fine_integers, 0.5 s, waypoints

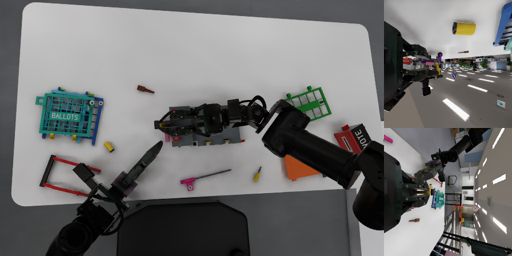R 426 142 100, -7 97 -23, 100 7 0, 10. L 375 144 62, 74 -67 1, -1 1 100, 26. Camera 300 194 843, 15 -18 -97, -3 -98 18
42556,14227,9969,-13178,-14199,-10452,970,37505,14415,6187,14560,6471,6542,2639

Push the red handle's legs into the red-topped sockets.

42718,14616,9703,-14112,-14908,-9907,0,36308,15379,6109,14585,6489,6523,2662
